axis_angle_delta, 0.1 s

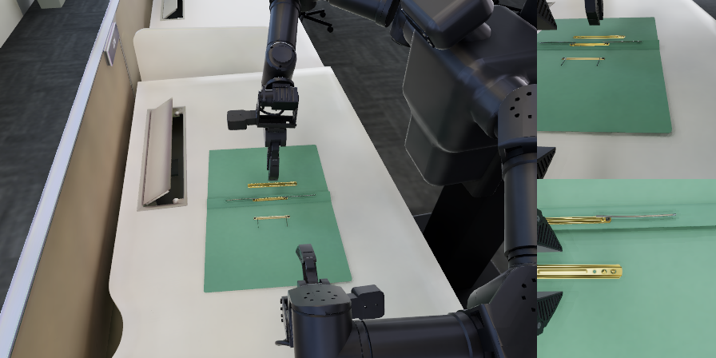R 371 -142 53, 3 0 -100, -10 -99 -1, 40. L 376 226 97, -7 -80 -60, 6 60 -80, 105. Camera 530 667 833, -13 -70 -70, -98 18 0

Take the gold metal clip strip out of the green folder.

right position: -0.2 0.1 -2.1; rotation: -0.24 0.97 -0.06 0.2; gripper: 3.9
left position: -0.1 -1.3 -2.5; rotation: 1.00 -0.09 0.00 5.9; gripper: 9.3
